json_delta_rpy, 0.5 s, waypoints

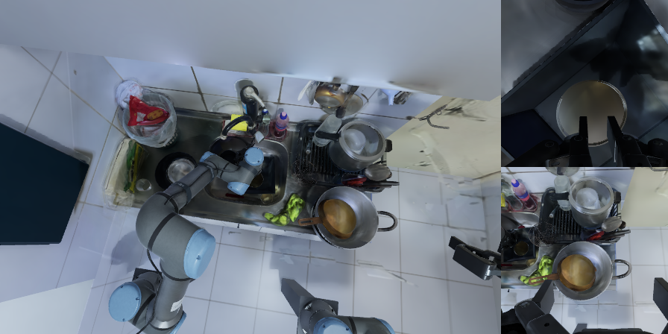R 323 -471 804, 49 2 -87, 4 -100 -1, 88. L 594 -2 80, 3 1 -100, 86 -51 2, 20. Camera 255 -40 1312, 29 4 -96, 15 -99 0

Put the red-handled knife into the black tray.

{"right": {"position": {"x": 0.1, "y": 0.0, "z": -0.2}}, "left": {"position": {"x": -104.7, "y": 97.8, "z": 16.1}, "rotation": {"roll": 8.2, "pitch": 16.0, "yaw": 30.7}}}
